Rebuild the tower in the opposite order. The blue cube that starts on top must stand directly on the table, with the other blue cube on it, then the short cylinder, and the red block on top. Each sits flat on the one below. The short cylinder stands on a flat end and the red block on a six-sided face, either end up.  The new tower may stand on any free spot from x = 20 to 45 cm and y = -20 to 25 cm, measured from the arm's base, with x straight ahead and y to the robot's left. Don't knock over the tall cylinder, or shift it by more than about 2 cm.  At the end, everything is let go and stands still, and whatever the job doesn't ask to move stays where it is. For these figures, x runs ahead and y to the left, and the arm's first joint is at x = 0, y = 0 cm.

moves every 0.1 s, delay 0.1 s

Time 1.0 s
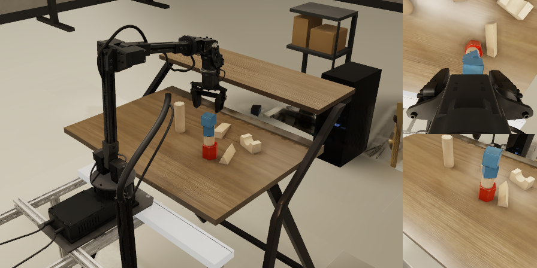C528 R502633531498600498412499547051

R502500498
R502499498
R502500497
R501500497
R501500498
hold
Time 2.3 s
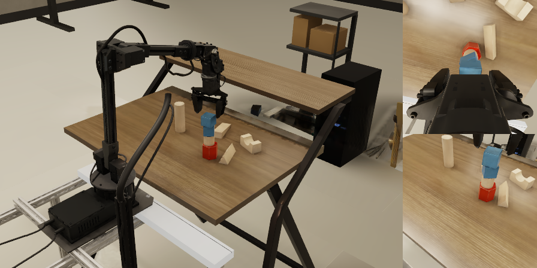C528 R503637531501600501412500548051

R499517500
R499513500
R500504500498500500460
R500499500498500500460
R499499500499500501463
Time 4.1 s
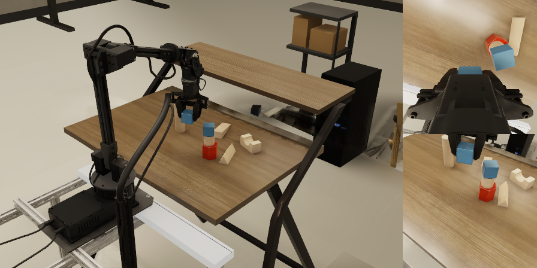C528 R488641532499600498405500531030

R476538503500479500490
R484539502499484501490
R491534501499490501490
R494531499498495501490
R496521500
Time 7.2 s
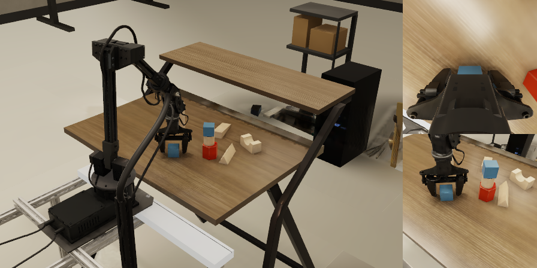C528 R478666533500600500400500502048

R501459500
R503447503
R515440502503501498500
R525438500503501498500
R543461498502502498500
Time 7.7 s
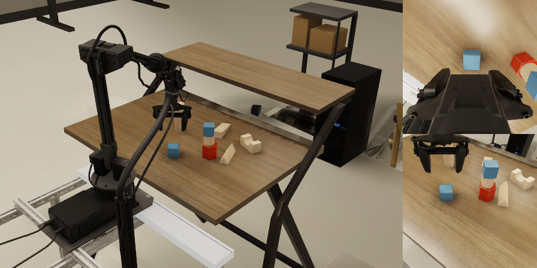C528 R479646533498600498400498500050

R556486494502503498500
R551499491500504499500
R542505490498504501500
R526506493
R514507494
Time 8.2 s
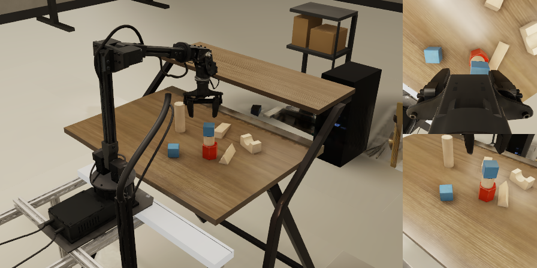C528 R499639533500600502400500500050

R507503496
R504499497
R503499497
R503499497
R503498497
R503499497
R503499498
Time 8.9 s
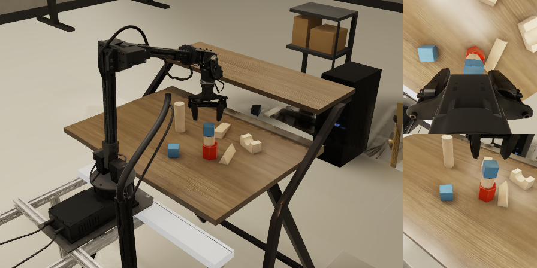C528 R501640532499600501400499502050

R502499499
hold
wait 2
R501511500499502499500
R501521500499505499500
R500524500500504500500
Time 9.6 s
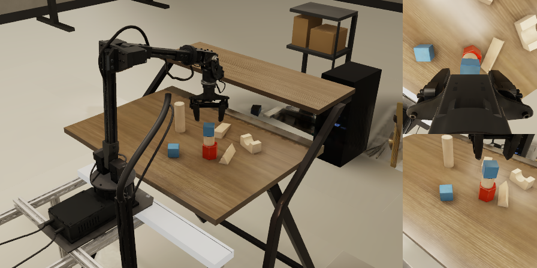C528 R503643532501600501400501504050

R498525499
R498518499
R498511499
R498503500500501501460
R498497500500501500460
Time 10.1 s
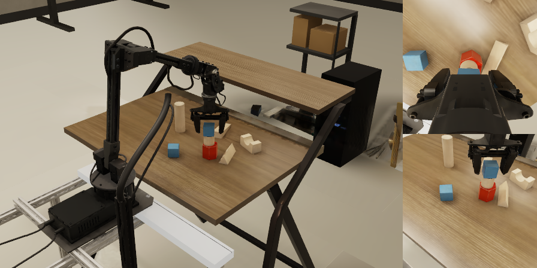C528 R503650532501600500400501504044

R498498499500501500463
R499498500500501500473
R498499500500501500472
R499500500500501500472
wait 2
R499489500
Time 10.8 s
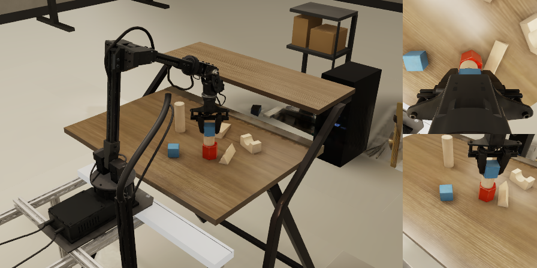C528 R503650532501600500400501505028

R499480500
R486484501
R475486504
R461495506502497499490
R447505507501494501490
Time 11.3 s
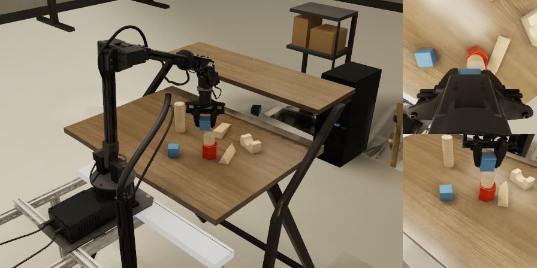C528 R498645531500600499400500508028

R451513507501495501490
R460517508502495500490
R473520505501496500490
R483521504
R491515502
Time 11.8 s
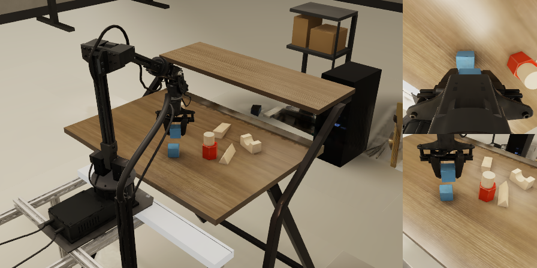C528 R480652533500600499400500502028

R495511501
R497506501
R497504501
R497502501
R497502501
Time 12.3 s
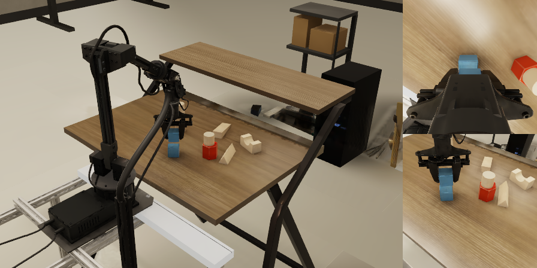C528 R479655533501600500400501501028

R497502501
R497502501
R498502501
R498501500
hold
hold
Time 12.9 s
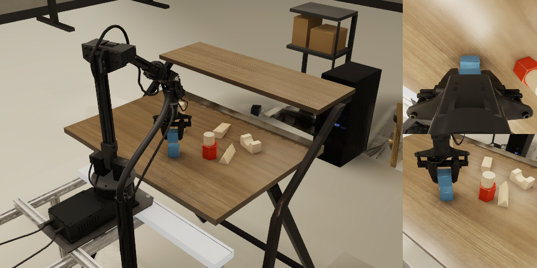C528 R478656533500600500400500501028

hold
R500503501
R500506501
R500508500
R500507499
R500507500
R500508499
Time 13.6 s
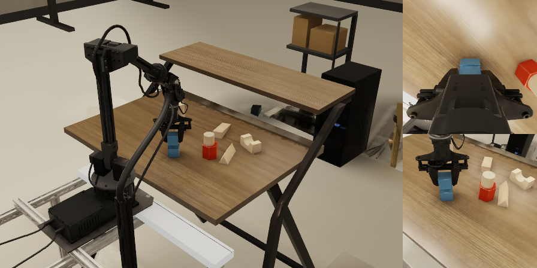C528 R478658534501600501400501502028

R500508499
R500504499
hold
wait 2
R500500500500500500523
R500500499500500500523
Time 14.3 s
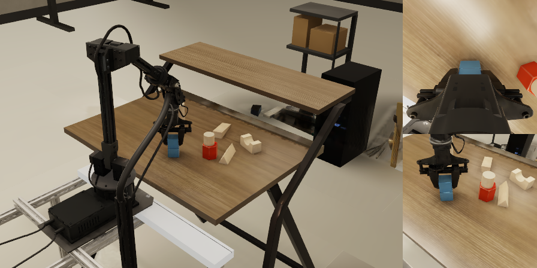C528 R478660534500600500400500502029

R500488500500500500519
R501477500
R501463501
R502452503
R521457500
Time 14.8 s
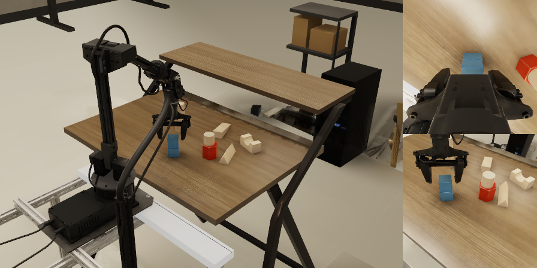C528 R477653533498600497400498502049

R539467497
R550488494
R553505492499503499500
R544513492498503500500
R536513492
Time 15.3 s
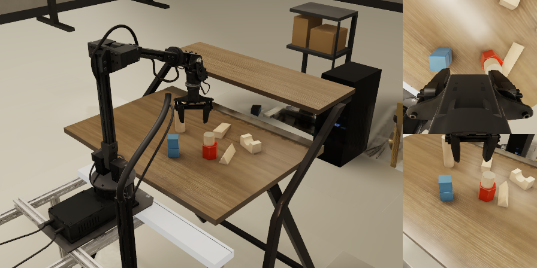C528 R494643533499600501400499500049

R522510494
R512508496
R507503498
R504500498
R504499498
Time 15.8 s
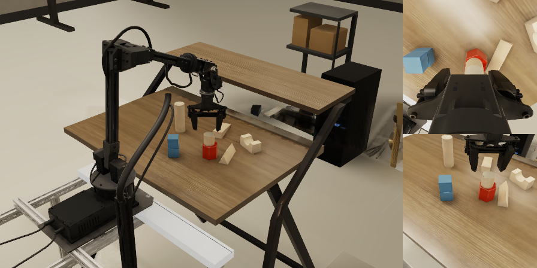C528 R501648532498600500400498502049

R504499498
R503499499
R504498498
R503499499
R502499500
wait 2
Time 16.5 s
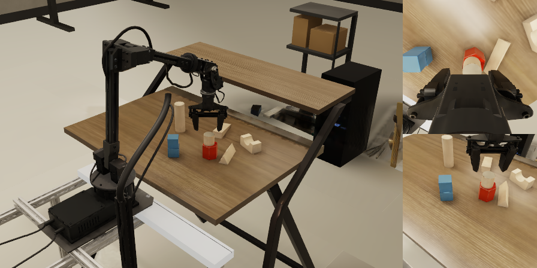C528 R502647531499600499400499502049

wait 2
R501511499
R502522498
R501526497
R498525496
R497518497
R498511498
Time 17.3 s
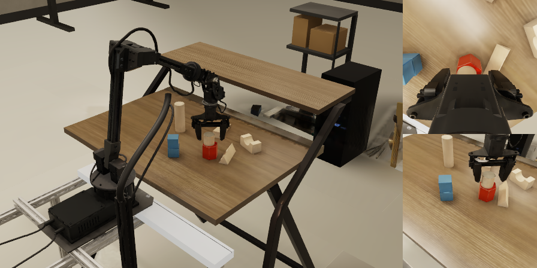C528 R503656532501600501400501502049

R498502499500499501460
R498497498500499501460
R498497499500501501463
R498499499500501501472
R499499499500501501472
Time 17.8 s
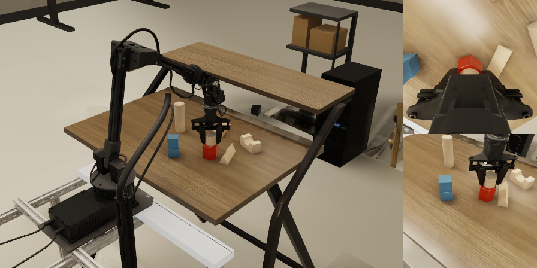C528 R503657532501600500400501501028

R499499500500501501472
hold
R498499499
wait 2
R500488500
R500477500
R482477502
R466477505
R454482506
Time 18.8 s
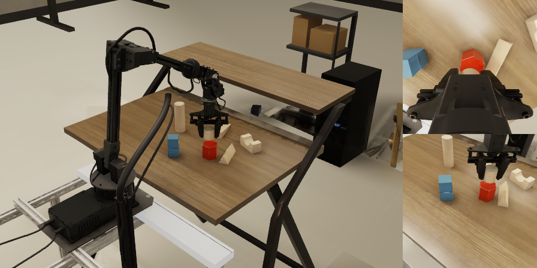C528 R501651530499600499400499504028

R446489508501497499490
R453495507500497499490
R462499506500496499490
R477504504501497499490
R488506502
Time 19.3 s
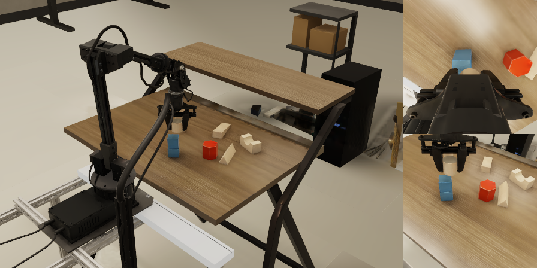C528 R480648532500600498400500503028

R495504501
R498501501
R498500501
R498500501
R498500501
R498500501
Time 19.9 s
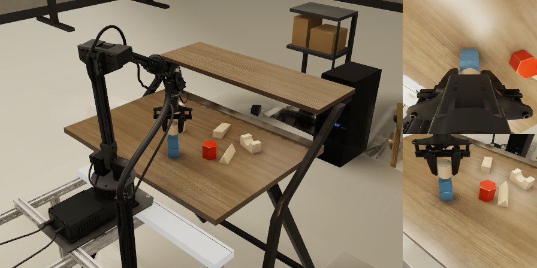C528 R478650532500600498400500502028

hold
hold
hold
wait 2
R500503501
R500506501
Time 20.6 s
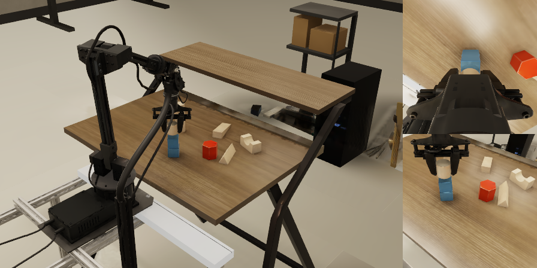C528 R478650533500600499400500502028

R500508500499500501490
R500507500
R500507500
R499509499
R499509499
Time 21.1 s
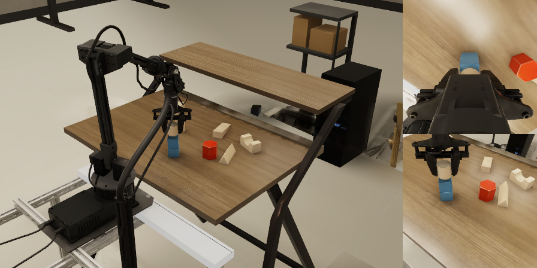C528 R478651533501600501400501502028

R500506499
R500504500
R499503500
R499503499
R500503500
R500503500
R500502499
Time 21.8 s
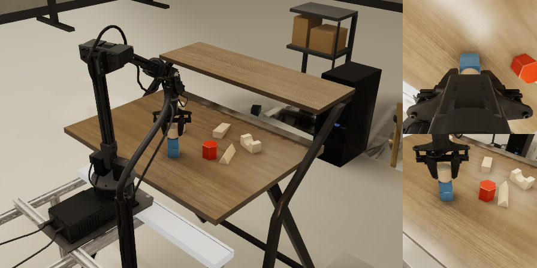C528 R478653533501600500400501502029

hold
hold
R500500500500500500523
R500500500500500500523
R500489500500500500519
R500478500
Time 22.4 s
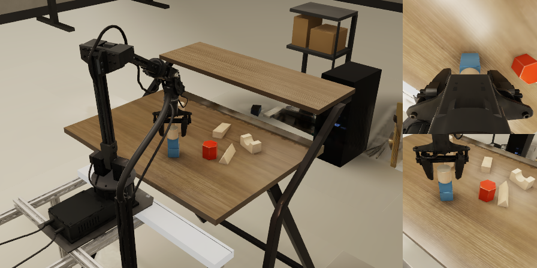C528 R478653533500600500400500502048

R500466500
R502456502
R515462500502503499500
R528472498502506499500
R541499495501508499500
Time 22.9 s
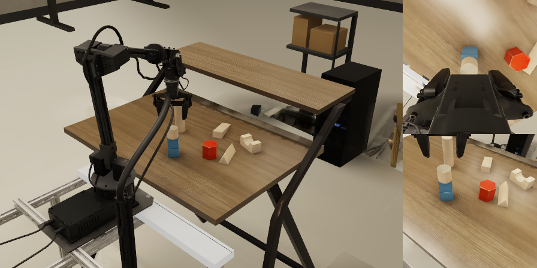C528 R480639533499600499400499503050

R548523493500509499500
R545532492499508500500
R541530493499507501500
R530525494499505500500
R521524495
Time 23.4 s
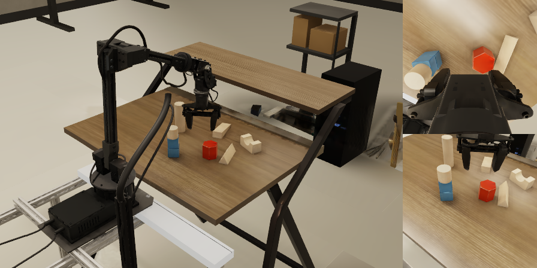C528 R499648531499600499401499514050

R511516497
R505511497
R503504498
R503500499
R502500498
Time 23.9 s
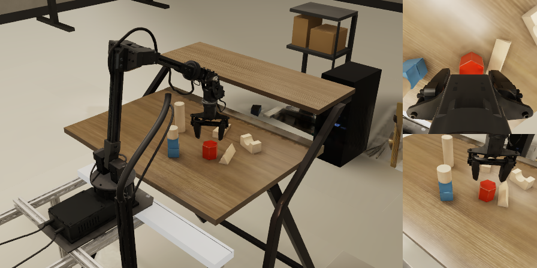C528 R503654531500600500401500516050

R503500498
R503499499
R502499498
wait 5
R501510501
R501521501
R499525500
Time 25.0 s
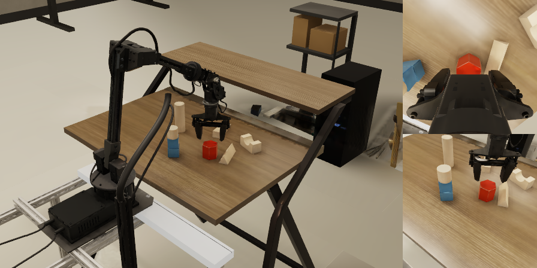C528 R504656532501600501401501516050

R498525498
R498517499
R498512498
R499503499500500500460
R499497499500500500460
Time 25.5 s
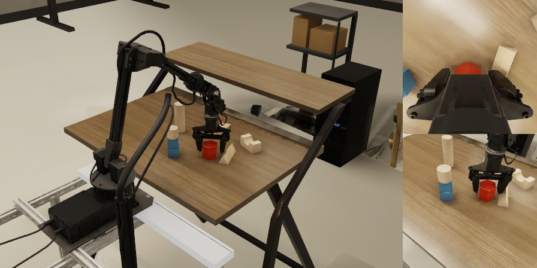C528 R504664532500600500401500515037

R499497499500500500463
R499499499500500501463
R499499500500500501463
hold
hold
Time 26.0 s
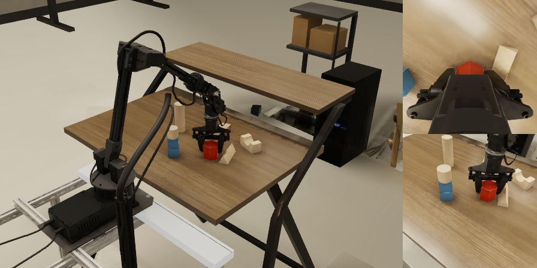C528 R504664532500600500401500515038

hold
R499488500
R500477500
R499462500
R500448502
R485442504502500497490
R470440506
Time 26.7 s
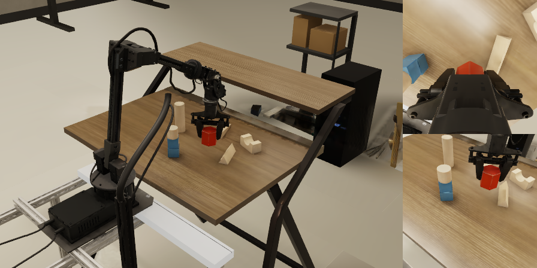C528 R502648530497600498401498517038

R456460508
R447480513502498498490
R451496509500497499490
R459503506499496499490
R475506504
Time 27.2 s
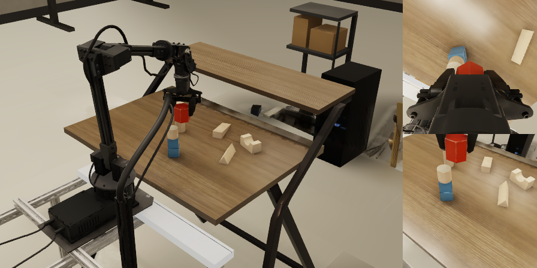C528 R483637533499600499402499518038

R488507503
R495504502
R497501501
R498499501
R498499501
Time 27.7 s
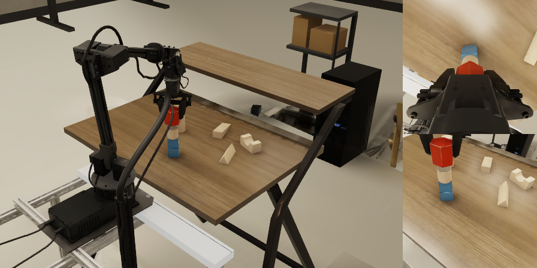C528 R478639533499600498401499516038

R498500501
R498500501
hold
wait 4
R500503500
R500506500
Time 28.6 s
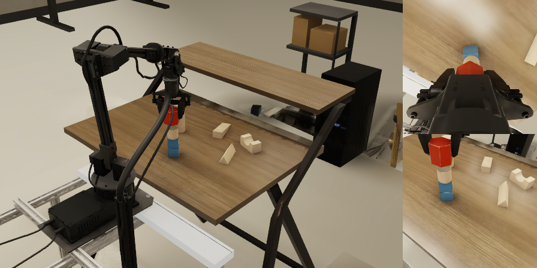C528 R478640533499600498401499516038

R499507500501500501490
R500506500
R500507500
R500508500
R500507499
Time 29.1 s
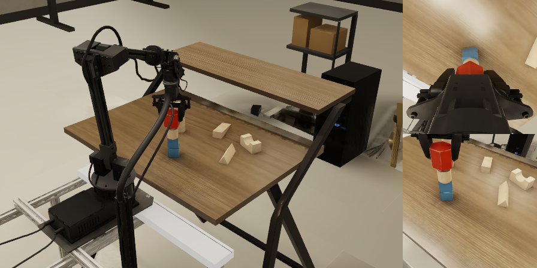C528 R478642534500600500401500516038

R500504499
R500503500
R500502500
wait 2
R500501500500500500514
R500500500500500500514
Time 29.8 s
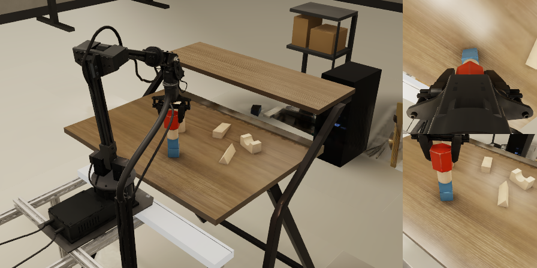C528 R478642534500600501401500516038

R500491500500500500512
R500481500
R498473496
R497467494
R494474489
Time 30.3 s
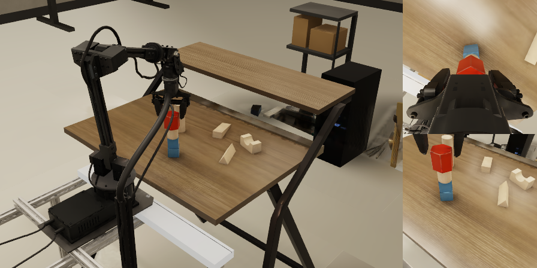C528 R477637533499600499401499516050

R492484485
R493492486
R495495490
R497497494
R498498497
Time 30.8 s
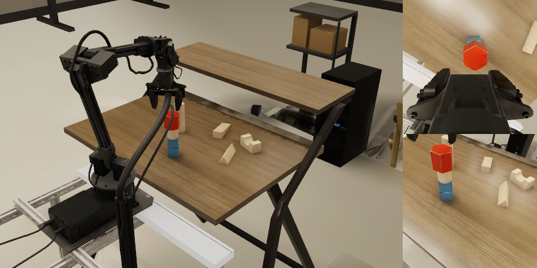C528 R475631529500600502401500516050

R499499497
R499498498
R499499498
R499499498
R499499498
R499499499
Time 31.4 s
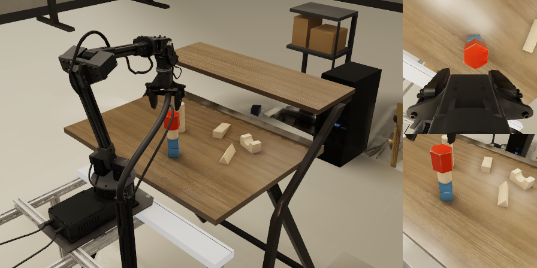C528 R475631528500600502401500516050

hold
hold
hold
hold
hold
